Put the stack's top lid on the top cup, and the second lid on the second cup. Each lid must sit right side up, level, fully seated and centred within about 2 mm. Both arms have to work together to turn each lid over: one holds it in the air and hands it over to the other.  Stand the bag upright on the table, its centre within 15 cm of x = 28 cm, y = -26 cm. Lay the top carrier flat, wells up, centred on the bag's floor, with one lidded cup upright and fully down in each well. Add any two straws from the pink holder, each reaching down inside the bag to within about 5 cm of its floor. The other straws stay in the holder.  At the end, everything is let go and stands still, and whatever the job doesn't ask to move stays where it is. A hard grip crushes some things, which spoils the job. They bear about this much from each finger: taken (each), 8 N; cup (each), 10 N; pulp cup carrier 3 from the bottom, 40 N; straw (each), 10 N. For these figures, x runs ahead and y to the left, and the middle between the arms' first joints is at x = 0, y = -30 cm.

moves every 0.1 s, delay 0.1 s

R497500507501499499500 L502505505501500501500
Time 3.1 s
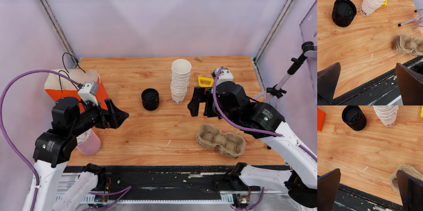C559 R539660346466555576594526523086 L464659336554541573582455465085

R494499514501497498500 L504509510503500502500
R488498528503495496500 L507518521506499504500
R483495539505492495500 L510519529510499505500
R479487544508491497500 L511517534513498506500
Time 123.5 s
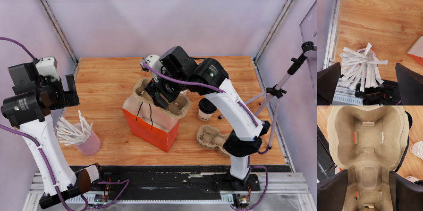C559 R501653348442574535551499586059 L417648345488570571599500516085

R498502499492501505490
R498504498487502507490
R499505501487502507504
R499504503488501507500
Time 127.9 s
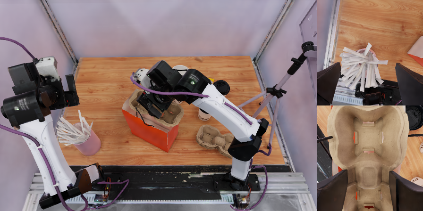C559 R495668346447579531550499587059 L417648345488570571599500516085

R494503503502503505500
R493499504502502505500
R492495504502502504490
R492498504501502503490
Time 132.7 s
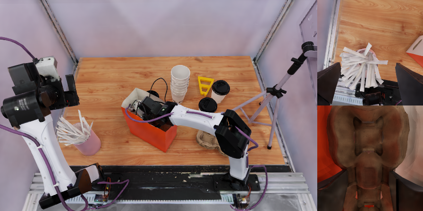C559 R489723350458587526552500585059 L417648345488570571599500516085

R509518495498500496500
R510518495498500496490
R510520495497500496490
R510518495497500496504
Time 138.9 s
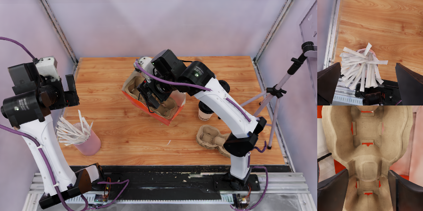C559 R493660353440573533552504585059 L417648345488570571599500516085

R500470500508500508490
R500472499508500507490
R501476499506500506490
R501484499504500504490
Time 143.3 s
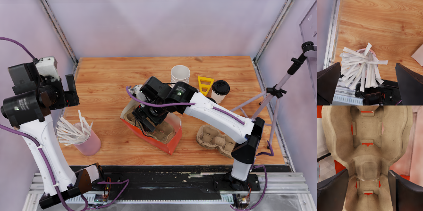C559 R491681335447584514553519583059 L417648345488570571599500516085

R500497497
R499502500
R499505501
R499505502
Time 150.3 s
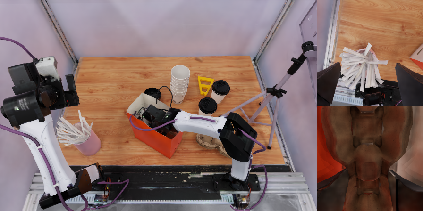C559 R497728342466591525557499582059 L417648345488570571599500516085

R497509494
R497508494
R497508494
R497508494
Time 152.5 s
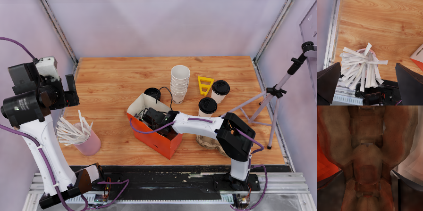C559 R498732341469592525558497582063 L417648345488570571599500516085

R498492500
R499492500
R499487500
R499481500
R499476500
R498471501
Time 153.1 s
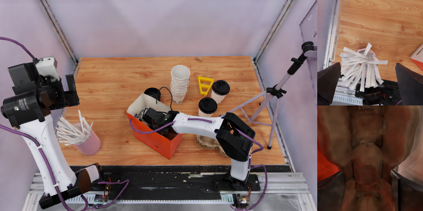C559 R499732341469592524557498582063 L417648345488570571599500516085

R497473502
R498478501
R499484501
R500487500
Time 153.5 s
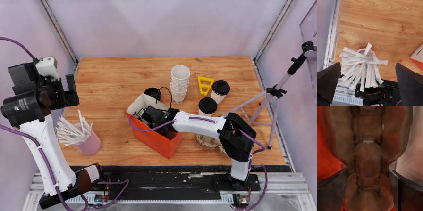C559 R498728341469592524557498582063 L417648345488570571599500516085

R499486501
R498486501
R498487502
R498490502
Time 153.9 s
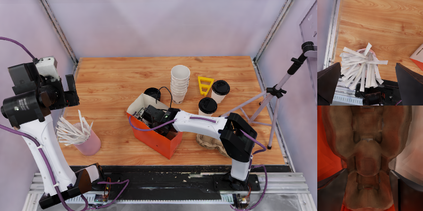C559 R498726341468592525557498582063 L417648345488570571599500516085

R499496501
hold
R501502500
R500502500
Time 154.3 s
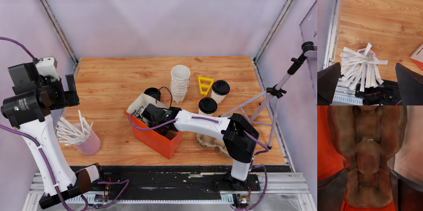C559 R498724341467591525557498582063 L417648345488570571599500516085

R500502500
R500502500
R500502500
R500502500
R500502500
R500502500
R500502500
R500495500499500500474
R500489500498500500474
R499479499497500501481
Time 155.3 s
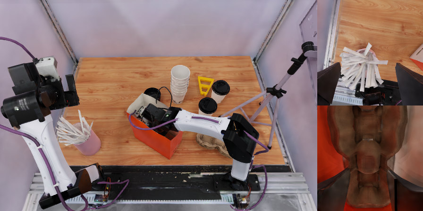C559 R498723341467591525557498582038 L417648345488570571599500516085

R500472499496500502500
R503469499495500502500
R505467498495500502500
R506468498495500502500
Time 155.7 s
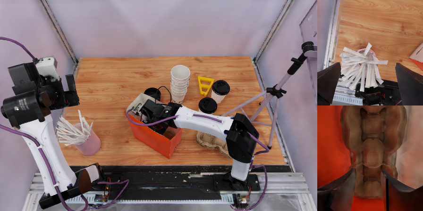C559 R495715340465591521556502583037 L417648345488570571599500516085

R507470499496501502500
R508479500497501501500
R508488500
R508494500
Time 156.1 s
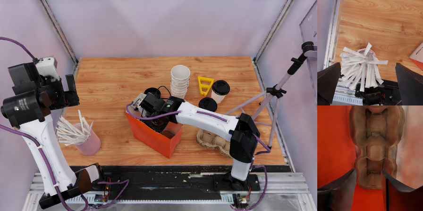C559 R495709340463591519556506583037 L417648345488570571599500516085

R507495501
R505495503
R505494503
R504494503
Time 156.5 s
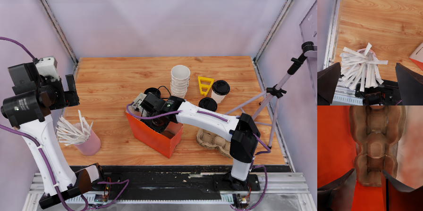C559 R496709340464592518556506582037 L417648345488570571599500516085

R502495502
R500497500
hold
hold
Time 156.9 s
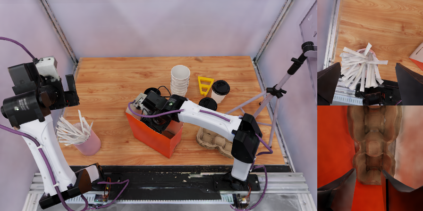C559 R497708340463591518557506582037 L417648345488570571599500516085

hold
R499494500499500500500
R499488500498500501500
R499477500497500502500
R501473499495500501500
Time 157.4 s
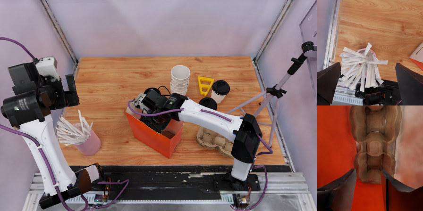C559 R496703341461590518557508582037 L417648345488570571599500516085

R503471498494500501500
R504473497493500500500
R506479496492499498500
R506482496492499497500
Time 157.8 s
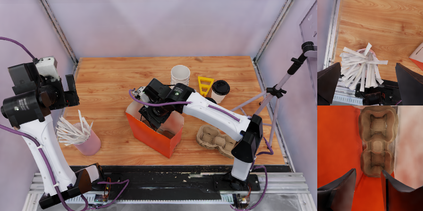C559 R496688341455587517556513582037 L417648345488570571599500516085

R506484498493499496500
R507486499493499496500
R507490500495499496500
R507495500496499496500
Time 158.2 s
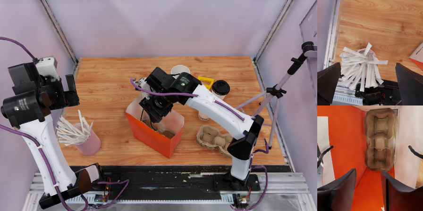C559 R497677342452586516555516582037 L417648345488570571599500516085

R505505499496499495500
R502512500496499494500
R499517501496500494500
R498518502496500495500
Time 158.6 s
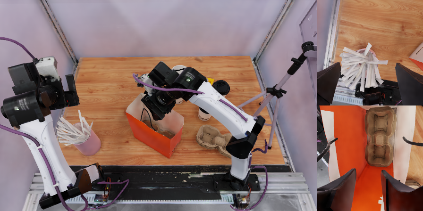C559 R498674342452586515555516582037 L417648345488570571599500516085

R497517502497500496500
R497515503497500496500
R497514502498500497500
R498512502498500497500
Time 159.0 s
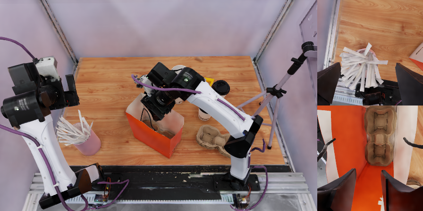C559 R498676342454588514555516582037 L417648345488570571599500516085

R499505501
hold
hold
hold
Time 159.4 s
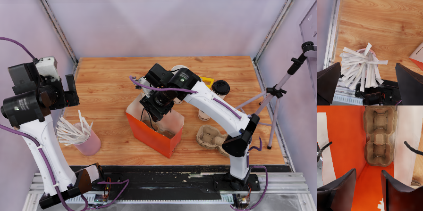C559 R498678342456589513556516581037 L417648345488570571599500516085

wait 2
R502492502501500501500
R503485503503500502500
R504465506508500505500
R505448508514501509500
R506440508518502512500
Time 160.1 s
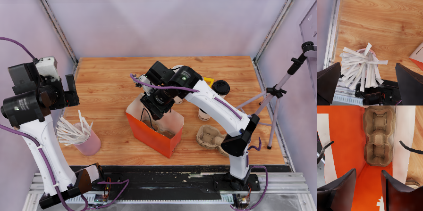C559 R497671343451586517555515582037 L417648345488570571599500516085

R508443507520503512500
R509454504518503509500
R508454504517503510500
R504461503514502509500
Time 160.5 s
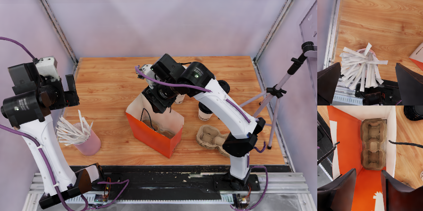C559 R499662345448581527556508583037 L417648345488570571599500516085

R501468502512501508500
R499475501509501507500
R499477500508500506500
R499478500508500506500
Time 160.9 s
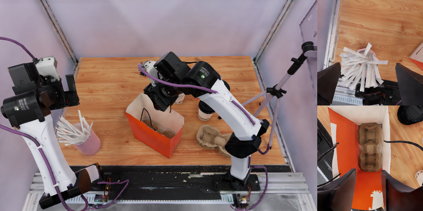C559 R500660346446579530556506582037 L417648345488570571599500516085

R499478499507500506500
R499479499507500506500
R500483500505501505500
R500490501503501503500
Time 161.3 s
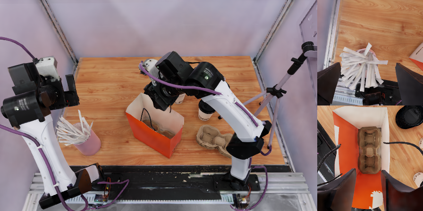C559 R500655346443574535556504583037 L417648345488570571599500516085

R499498502
R498504502
R498506501
R498506500
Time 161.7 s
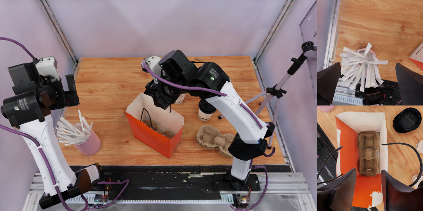C559 R500653346441572537556503583037 L417648345488570571599500516085

R498506500
R498506500
R499505500
R499505501
R499505501
R499505501
R499505500
R499504500
R500503500
R500502500
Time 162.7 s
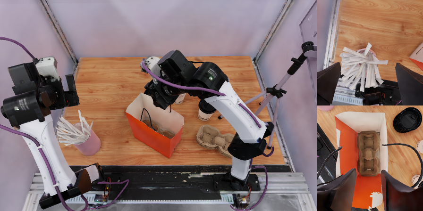C559 R500653346442573536556503583037 L417648345488570571599500516085

R506501495499502500500 L505501505500502500500
R512500490499503499500 L511502510500503500500
R525499481500507500500 L521503520500506500500
R536489474503510503500 L526505529499506501500
R543482471505512505500 L525506533499505501500
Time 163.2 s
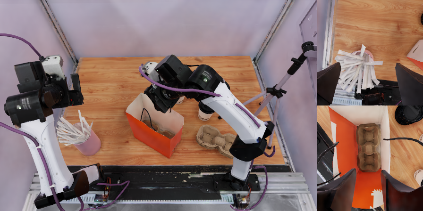C559 R502660343448578534558503581037 L423648347493569572600500509085

R542481481507514508500 L524507536499504501500
R538490493507517507500 L524505536499503501500
R536503501505519504500 L526503536500504501500
R523502505504515503500 L518500527
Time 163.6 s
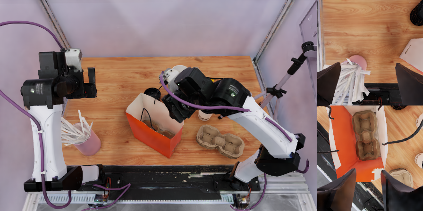C559 R517658336451575544568502573037 L434652358502573568600501496085

R519502514505516504500 L518496528503502501500
R518501523505517505500 L520493528504503501500
R522505528505519504500 L528493534504506501500
R519499524505516504500 L521496528503503501500
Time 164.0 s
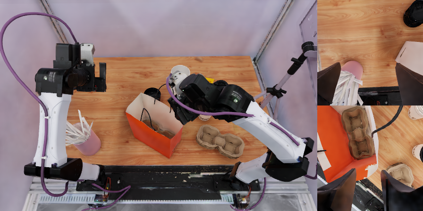C559 R521663339457575551577501564037 L442653366506574567599501490085

R518498527506516504500 L521498528502503501500
R517499530506516504500 L522497528502504501500
R521502537506519504500 L529495533503506500500
R518499529506515504500 L522497526502504500500
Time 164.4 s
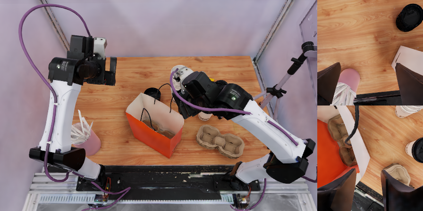C559 R526666347465574558585500552037 L449654375510574566599502483085

R518499529506515504500 L523503525501505501500
R520500530506516503500 L525504524501505501500
R526503536506519503500 L531506528501507501500
R522500528506515503500 L524505523501506501500
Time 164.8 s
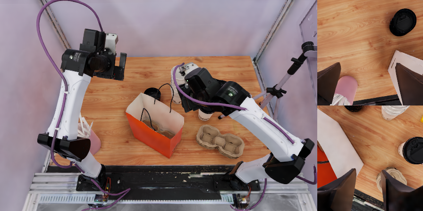C559 R530669356473572564592500540037 L457657382514576564597502477085

R523502528506515502500 L522512521499505501500
R524503528506516502500 L522515518498505501500
R530505533506519502500 L528519519498507502500
R526502527506516502500 L523515516499506502500
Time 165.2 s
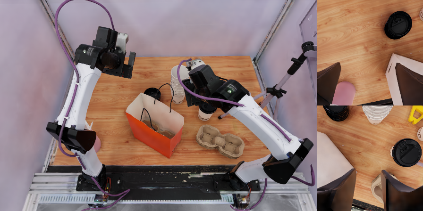C559 R537673363482571568596499527037 L464663387515579559596502472085

R526502525506515502500 L521521513498505502460
R528504525506515501500 L520523510497505502460
R535508529506518501500 L523531510496505502460
R530503524505516501500 L519531508495504502473
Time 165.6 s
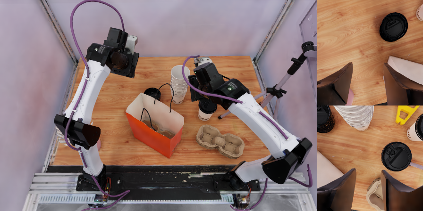C559 R544677370491569572599499514037 L470669390517581556595502468042

R530504524506515501500 L519537507493504503478
R530506525506514501500 L519537507494504503490
R537513528505516500500 L522540507493505503500
R532509523504514500500 L519534505494504502500
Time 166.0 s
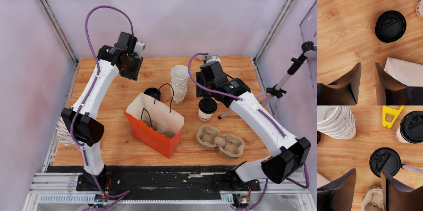C559 R552681377500568574600499501037 L475680392517585550593503464021

R529509525505512500500 L519536506493504502500
R528511527505510500500 L519537505493504502500
R533516531504511500500 L523542504492505502500
R528512525503509499500 L520536502493505502500
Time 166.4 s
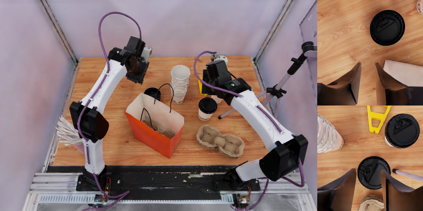C559 R561686384509566574599500489037 L480689395516588544592503461021

R523513526503505499540 L519536501493505502500
R522514527504502499540 L519535501493504502500
R526519531503502499537 L521538502492505502500
R522515525503501500511 L518533501493504502500
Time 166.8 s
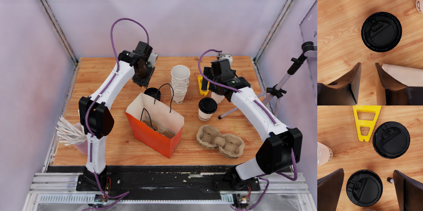C559 R568692391514566574598499483079 L484700396515591537591502458021

R518513523503499500507 L515523501495503501500
R514510520504497500500 L511508502498503499500
R516509521504497500500 L510501503
R517511518502498500500 L510501503
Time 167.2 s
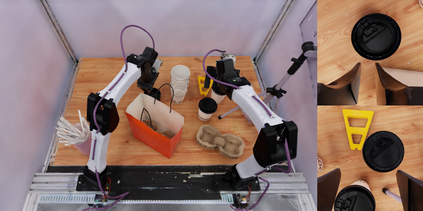C559 R573697397515565574598499482085 L487707396515594532590501456021

R514508516 L509505501
R509505513502498500500 L509505500499502500500
R508503510503498500500 L508504500
R508502508503498500500 L507503499
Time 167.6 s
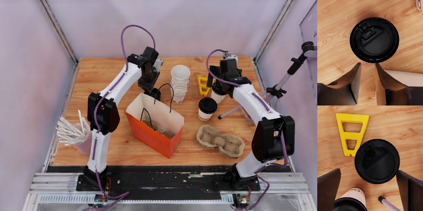C559 R576701400514565575598499482085 L488708396515593532589501455021

R509503507 L505501499
R510503508 L504499499
R509504508 L504499499
R508503506 L504499499
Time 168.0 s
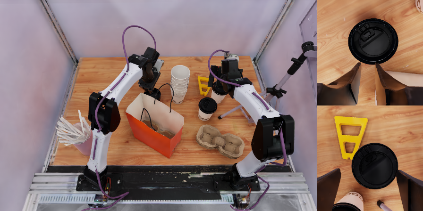C559 R578702402514564575598500482085 L489708396515593532589501455021

R506502504 L503500498
R504499503 L501501498
R503499503 L499502497
R504499502 L498501498
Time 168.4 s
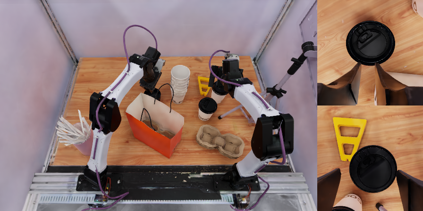C559 R579703402514564576598500483085 L490708396516593532589501454021

R504499502 L498500499
R503499501
R502500501
hold
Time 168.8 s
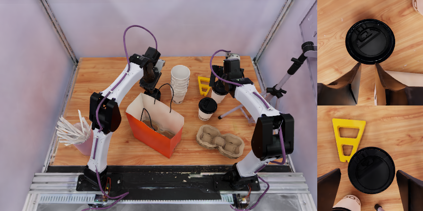C559 R580702403513564576599500483085 L490708396515594531589501454021

hold
R503504501
R504508502
R505509502
